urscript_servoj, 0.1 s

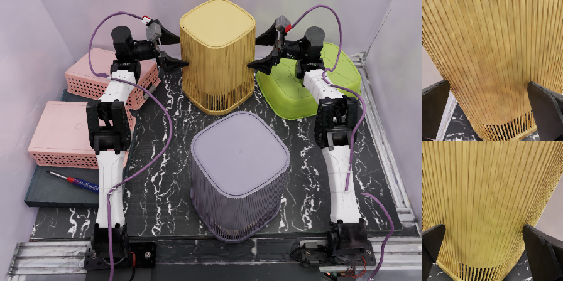R joints 3 157 135 36 -76 7, 615 -101 188, 17 98 4, 98 -17 13, 92. L joints -1 152 133 26 78 4, 618 135 200, 20 -98 3, -96 -20 -17, 92. Camera -193 23 952, 52 2 -85, -1 -100 -3
servoj([0.0550, 2.7317, 2.3504, 0.6275, -1.3340, 0.1162]) # right
rq_move(0) # right
servoj([-0.0184, 2.6562, 2.3150, 0.4468, 1.3615, 0.0626]) # left
rq_move(0) # left

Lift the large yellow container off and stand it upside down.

servoj([0.0054, 2.5808, 2.1011, 0.6693, -1.3076, 0.0944]) # right
rq_move(1) # right
servoj([0.0413, 2.5162, 2.0825, 0.4665, 1.3622, 0.0766]) # left
